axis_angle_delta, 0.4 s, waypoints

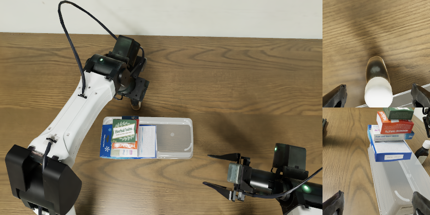R 198 -124 189, 23 92 -31, 97 -19 16, 66. L 452 104 125, 27 -10 -96, -31 -95 1, 60. Camera 160 4 765, 34 1 -94, 3 -100 0

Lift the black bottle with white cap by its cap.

right rotation: 0.64 -0.76 0.08 0.1; gripper: 6.5
left position: -0.9 0.2 -1.8; rotation: 0.30 0.95 0.05 2.1; gripper: 5.3
